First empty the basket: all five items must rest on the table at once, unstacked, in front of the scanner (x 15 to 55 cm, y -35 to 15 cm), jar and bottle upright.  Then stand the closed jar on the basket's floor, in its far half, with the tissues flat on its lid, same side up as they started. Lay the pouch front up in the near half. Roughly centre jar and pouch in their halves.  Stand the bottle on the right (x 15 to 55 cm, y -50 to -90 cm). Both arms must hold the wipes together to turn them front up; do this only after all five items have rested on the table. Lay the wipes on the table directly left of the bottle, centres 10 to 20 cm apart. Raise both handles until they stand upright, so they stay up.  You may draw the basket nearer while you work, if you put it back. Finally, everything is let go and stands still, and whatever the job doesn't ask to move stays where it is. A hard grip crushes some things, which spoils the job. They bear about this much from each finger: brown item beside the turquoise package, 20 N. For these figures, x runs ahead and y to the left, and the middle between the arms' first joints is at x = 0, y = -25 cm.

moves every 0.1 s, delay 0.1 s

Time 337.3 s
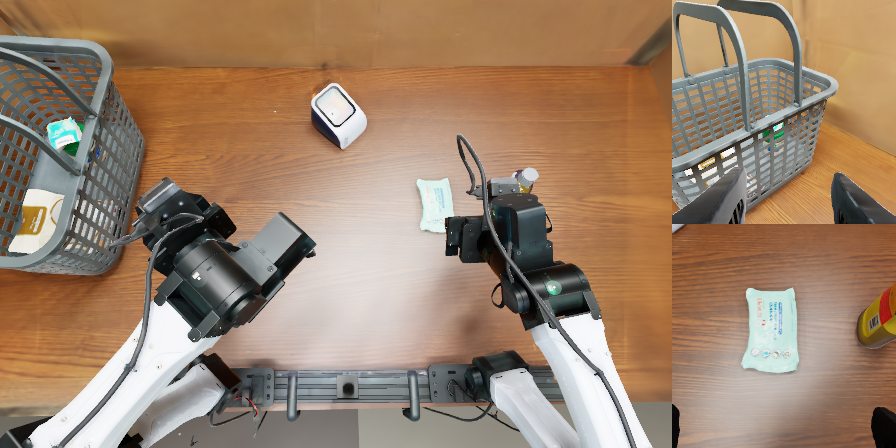C571 R560677314499578563600500501092 L439628305429513569570501572040

done
